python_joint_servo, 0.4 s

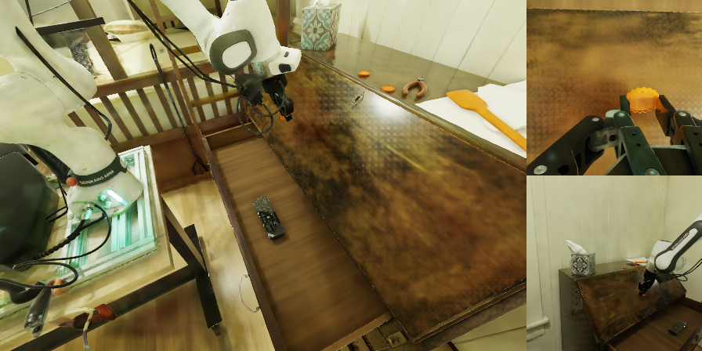R joints -40 12 31 -134 -7 163 -1, 586 -73 153, 29 2 -96, 4 100 3, 31. Camera 261 -635 536, 25 65 -72, 89 -44 -9
arm.servo_j([-0.696, 0.212, 0.546, -2.343, -0.116, 2.844, -0.017])
arm.gripper.move(0.031)

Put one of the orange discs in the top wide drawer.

arm.servo_j([-0.653, 0.196, 0.456, -2.463, -0.200, 2.958, 0.110])
arm.gripper.move(0.000)
